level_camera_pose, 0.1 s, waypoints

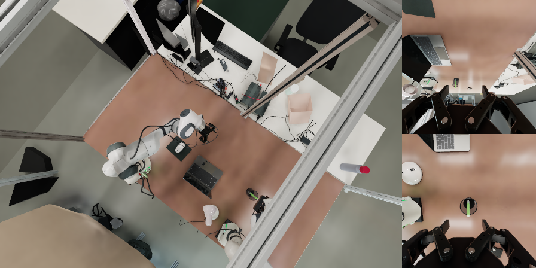R 484 1285 -447, 0 100 0, 57 0 82, 87. L 87 1174 77, 53 76 -37, 57 0 82, 86. Camera 1528, 0 100 9, 100 0 0
R621821138500600500557500582087 L522793269553576463557500582086

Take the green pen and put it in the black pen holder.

R621822139500600500557500582087 L522793269552577463557500582086
